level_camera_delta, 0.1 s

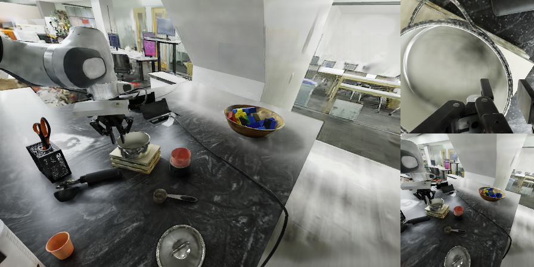R -271 362 499, 5 100 2, -97 6 -23, 28. Camera 474, 5 52 85, 100 -9 0

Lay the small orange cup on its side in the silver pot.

R499473468491507503527
